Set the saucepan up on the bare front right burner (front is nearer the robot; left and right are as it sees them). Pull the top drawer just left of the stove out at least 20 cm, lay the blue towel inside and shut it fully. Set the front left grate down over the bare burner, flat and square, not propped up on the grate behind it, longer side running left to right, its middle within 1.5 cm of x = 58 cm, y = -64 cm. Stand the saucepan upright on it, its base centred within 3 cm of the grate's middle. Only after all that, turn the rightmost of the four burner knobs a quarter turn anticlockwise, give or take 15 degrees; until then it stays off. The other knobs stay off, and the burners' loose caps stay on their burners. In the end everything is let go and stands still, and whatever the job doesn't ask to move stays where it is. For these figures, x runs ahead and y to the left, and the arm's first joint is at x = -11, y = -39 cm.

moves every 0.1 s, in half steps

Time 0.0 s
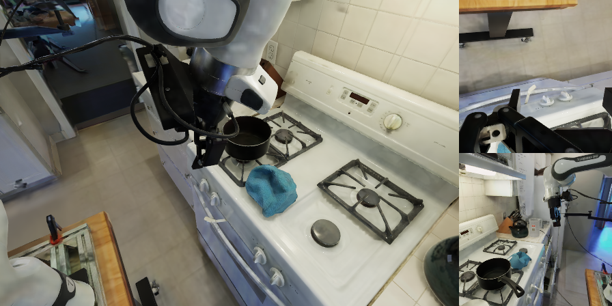C544 R477577336463592508459476588087e395505281

R490506512500500497473
R479514525499498496473
R456530552499498490476
R436540575499498484485
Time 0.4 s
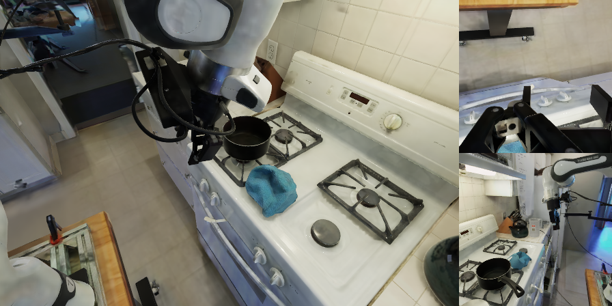C544 R475580340464593506456477587063e394505281

R409552596499498479494
R392558610499498476500
R382562614499498473500
R381566613499498473500
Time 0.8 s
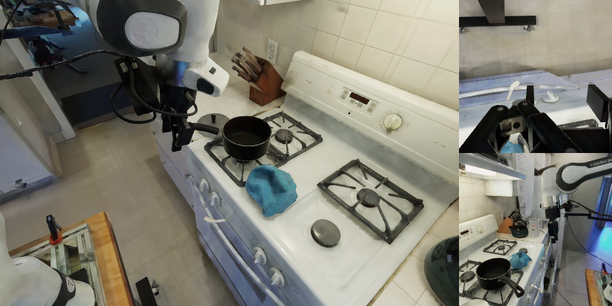C544 R461589358475597503451484586060e388505280

R384566613502498473500
R388568611502498473500
R392568610501498475500
R396570612501498475500
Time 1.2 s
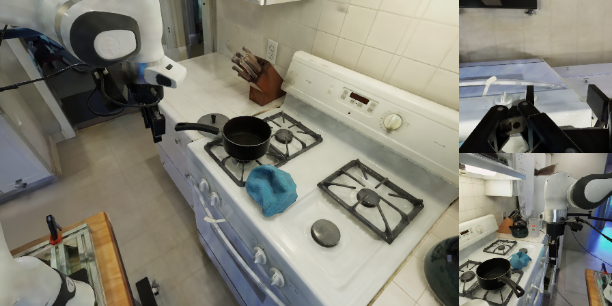C544 R444600377489599502446492584060e383506281

R405574615499498476500
R413582621499498476500
R427590627502498476500
R435598633503500477500
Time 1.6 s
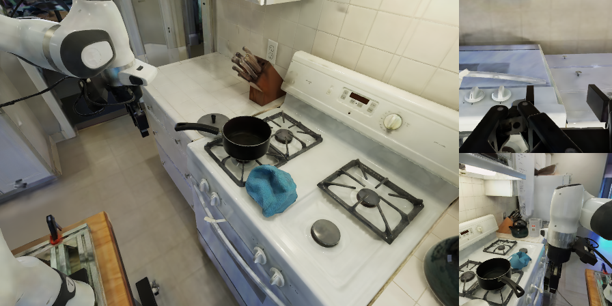C544 R429612395503600503443499582060e385506288

R444604636508500479500
R449606641512502481500
R456610649513502482500
R460612653515502483500
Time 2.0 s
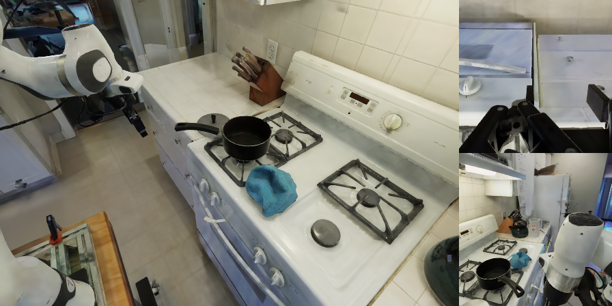C544 R421625411515598508442502581060e394506301

R463616656515504486500
R464620660516504488500
R471626662516504488500
R481630664516504485500
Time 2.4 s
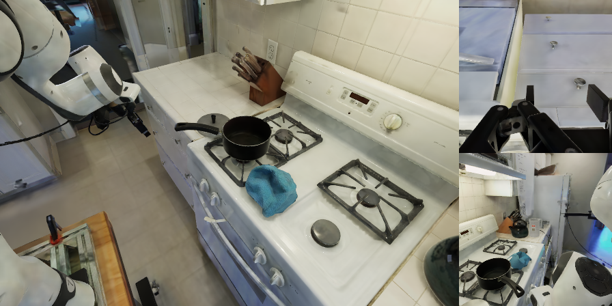C544 R416641431525595516442502581060e410514322

R502634660521504475500
R518636659528504465500
R533624642529504461500
R539612628529502461500
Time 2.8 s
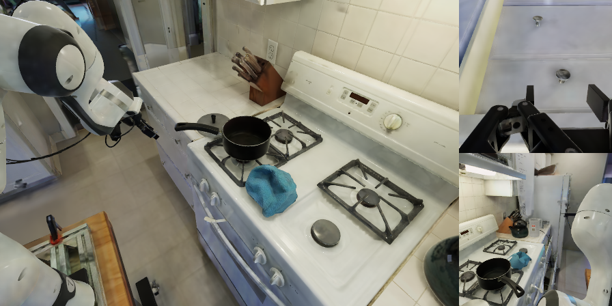C544 R417663452541587528442500582060e411532345

R537580603524502467500
R537554583519502474500
R528524559513504482500
R520506539509504489500
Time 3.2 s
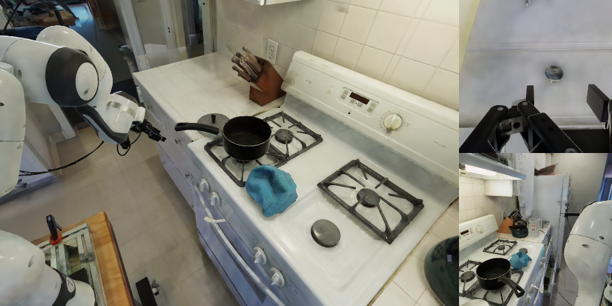C544 R420673461550580535443500582060e408543354

R515494527506502492500
R512492519504502493500
R510492513504502493500
R510494510502502493500
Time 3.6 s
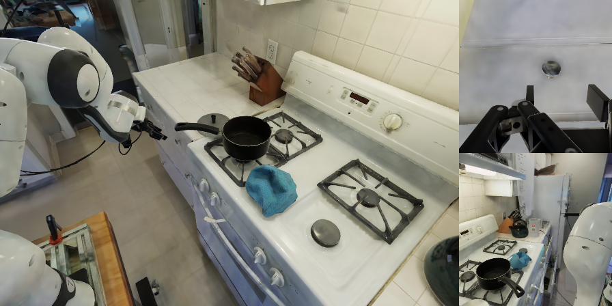C544 R421672463551578536443500582060e408544355

R507498507
R503500506
R503502503
hold
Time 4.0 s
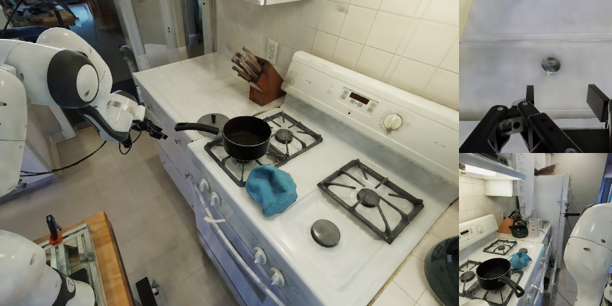C544 R421672464553577536443501582060e407545355

hold
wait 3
R506510503
R514522509
R524540516
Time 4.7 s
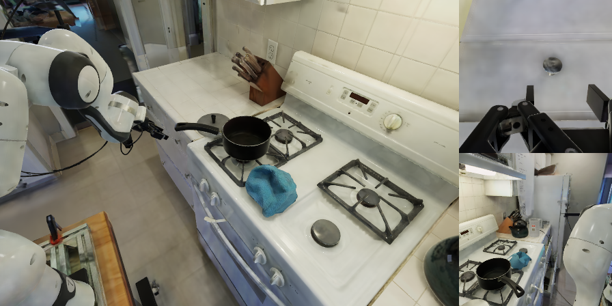C544 R423673465553577535444501583060e408546356

R530556524
R532566528
R532570533
R530570535503498506500
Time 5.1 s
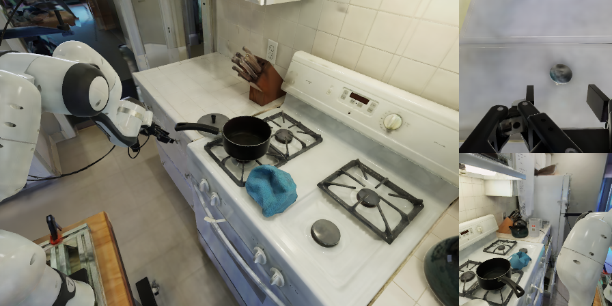C544 R428682467555576534444503583060e409553359

R530570538503498506500
R526562536503498506500
R522554532503496506500
R511536526503496506500
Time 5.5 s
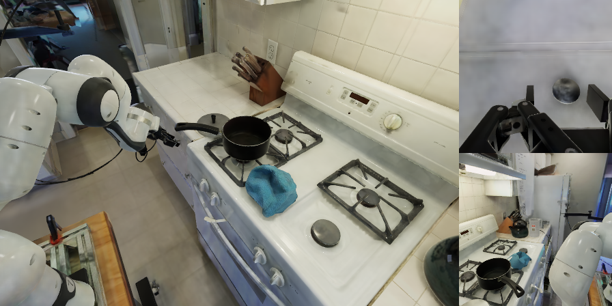C544 R433690470555576534445503583060e410561362

R504520518503496506500
R498508516501496507500
R497502511501496507500
R497502508501496507500
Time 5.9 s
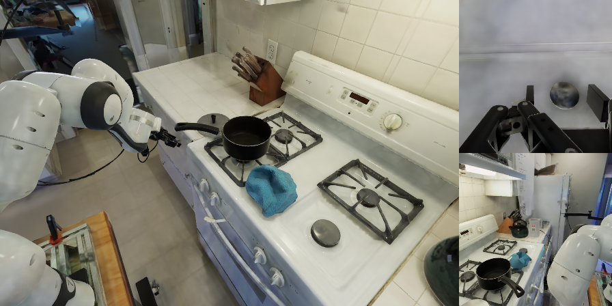C544 R433691472555576535445501583060e410564363

R497504506500496506500
R497504503
R499504501
hold
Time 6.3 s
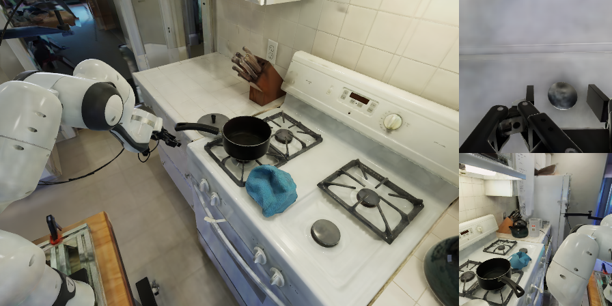C544 R433692472553577536444500583060e411564363

hold
R497500500499500501460
R497500500500500500460
R499500499500500500460
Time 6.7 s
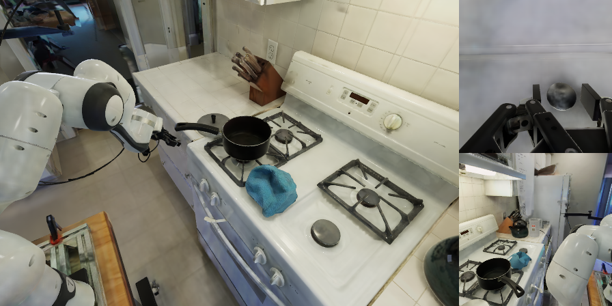C544 R433692472553577536443500582043e411564363

R499500499500500500460
R499500499500500500462
R499500499500500500470
R499500499500500500470
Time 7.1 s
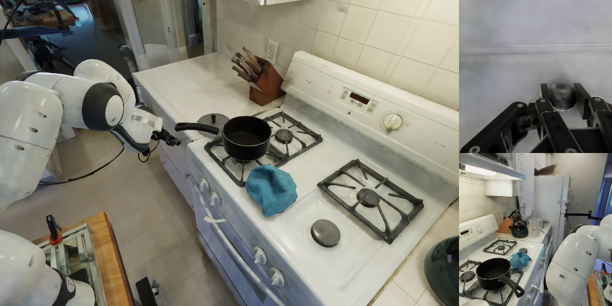C544 R433692472553577536443500582031e411564363

R499500499500500500470
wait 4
R486500491
R474500481
R447500465
R421500445
R388500422
R361500403
R346500392
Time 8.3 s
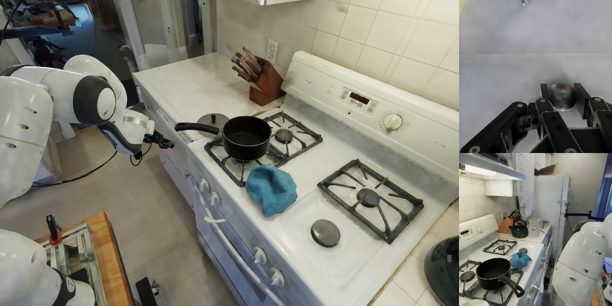C544 R424692466553576536443501582031e407559362

R338500386
R338500386
R341500389
R343500392
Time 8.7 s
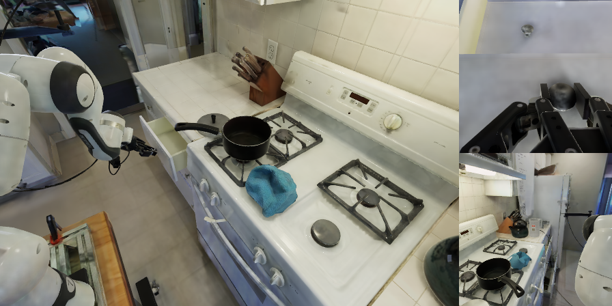C544 R405692452554576535444502583031e399552360

R347500394
R356500400
R361500403
R383500420
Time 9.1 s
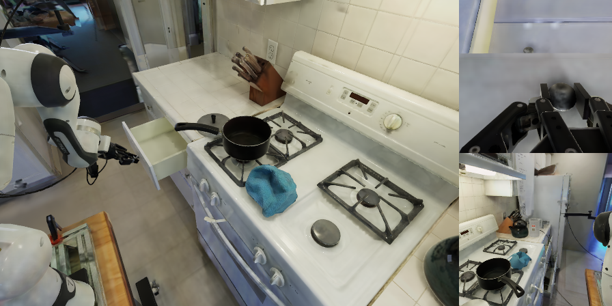C544 R387692440554576535443502582031e391548358

R406500435
R438500457
R461498473
R476498484
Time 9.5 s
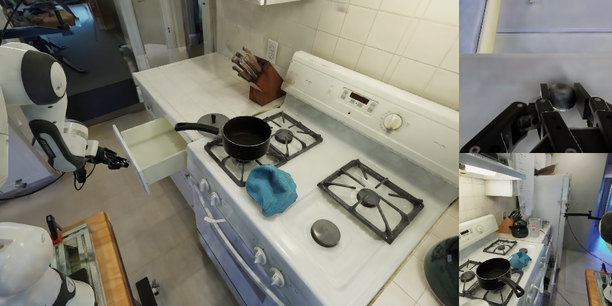C544 R379692435554576536443502582031e388546357

R483498488
R483498488
R483498488
R483498488
R483498488
R483498488501502504540
R483496488501502504540
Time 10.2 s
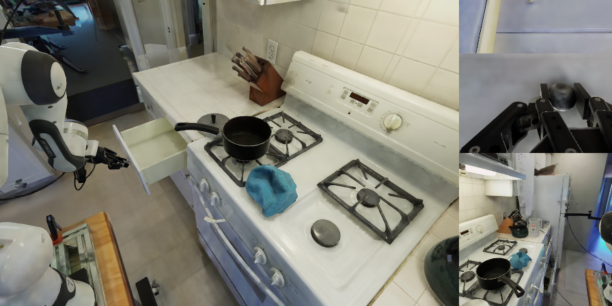C544 R379692435553577536443502582035e388546357

R482480487500502506539
R491464484498502507531
R501426480495504510522
R509390475491502514513
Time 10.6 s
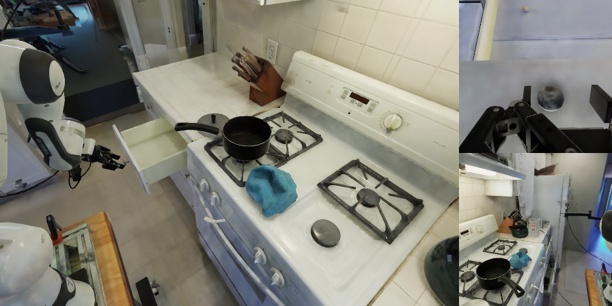C544 R374689435549580534443500582068e389543355

R527352461487502518505
R543324446482500522500
R570320423484500521500
R591326404484498518500
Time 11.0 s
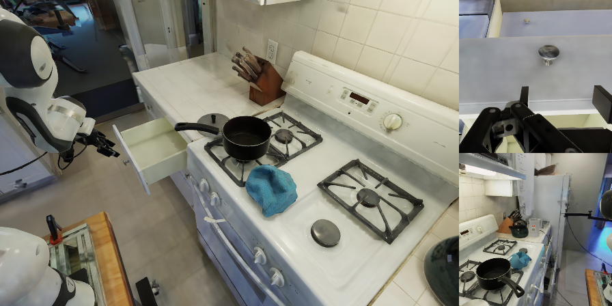C544 R377668433538588528444499583070e396528343

R611344384484500515500
R620362373484500515500
R626372368485500514500
R626376368487500512500
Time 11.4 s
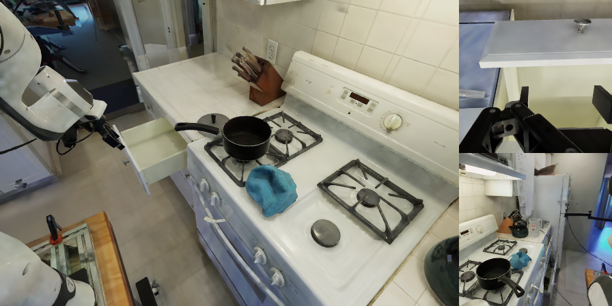C544 R390650423529594521443499582070e400514324

R626378368487500512500
R623378368490500512500
R624382372490500512500
R628388371487500512500
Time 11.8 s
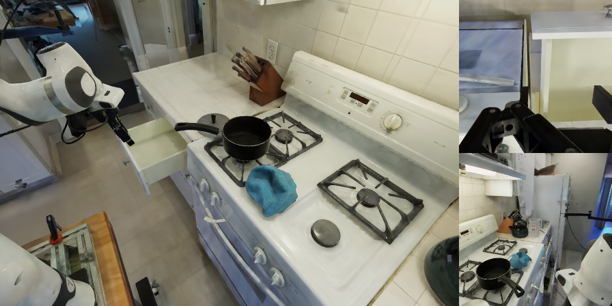C544 R408633410519597515443498582070e395506301

R632398372485500514500
R629408378485500517500
R631422385488500517500
R633432391491502517500
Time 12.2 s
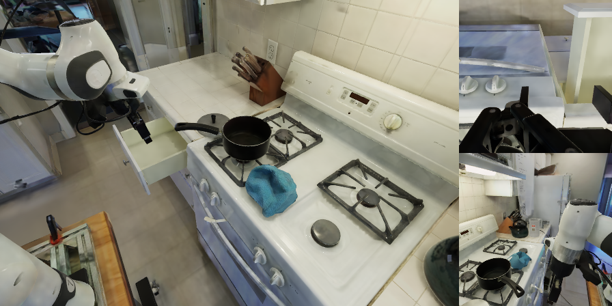C544 R433617394512599510443499582070e392505284

R636444399494502517500
R638452408494502517500
R643460415494500517500
R644466422495500518500
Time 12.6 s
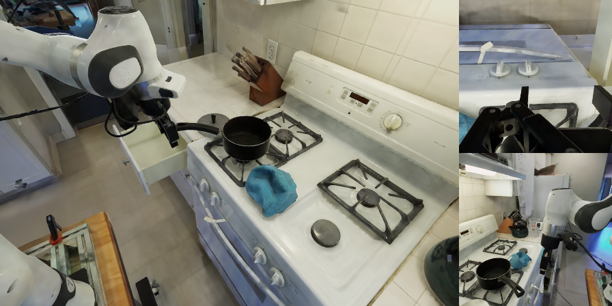C544 R456610382506599509443496582070e394505280

R646474428494500520500
R650482435494500520500
R654496442495500521500
R659506449497500520500
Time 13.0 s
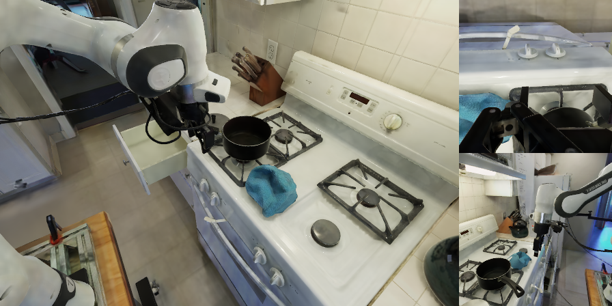C544 R477606373501600510443493582070e398505282

R661518455501500521500
R662526459506500521500
R662536465511500523500
R664542467512500522500
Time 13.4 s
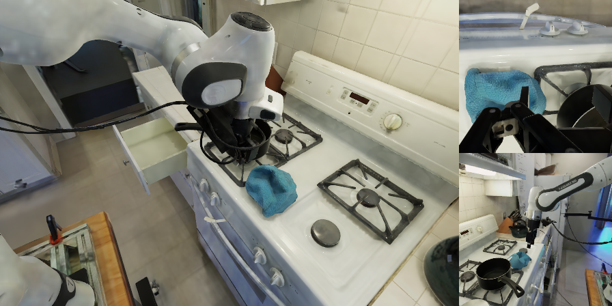C544 R505610365493598516444483581070e412507295

R665546471512500522500
R665548474514500520500
R651546479512498519500
R638542483511498517500
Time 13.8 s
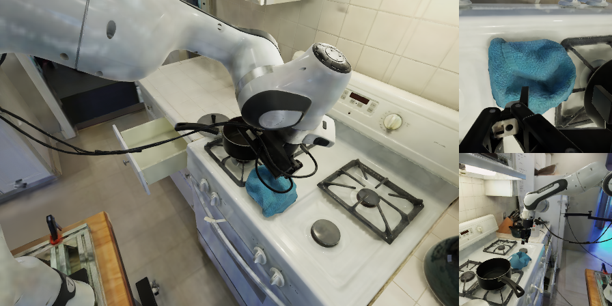C544 R526615361487596524445473579070e427514306

R605530489507498516500
R579520494505498514500
R547506500502498511500
R521496502503498509500
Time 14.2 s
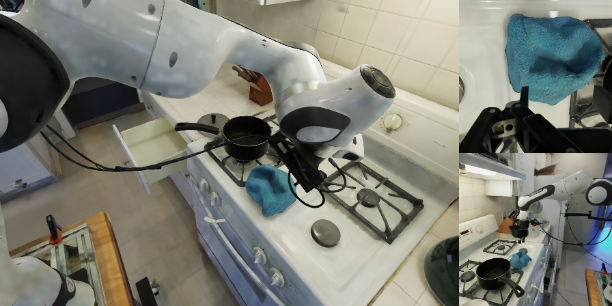C544 R540621359483595527446468578070e440523312

R506492503501500507500
R496488501501500507500
R493488498501502507500
R492490497501502507500
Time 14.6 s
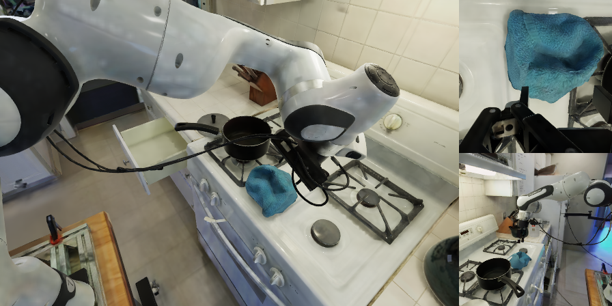C544 R541620359482594527445467577070e442525312

R494494497
R497498497
hold
hold
